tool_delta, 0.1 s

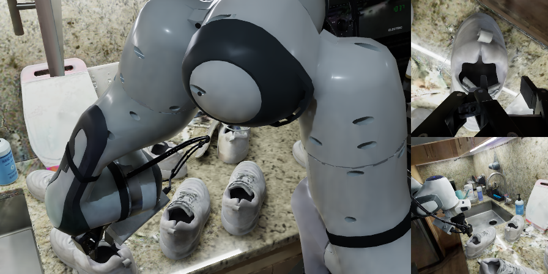R -219 759 697, -18 98 9, -57 -3 -82, 45. Camera 883, 0 57 82, 100 0 0

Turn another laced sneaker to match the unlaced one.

R494508506505500497501
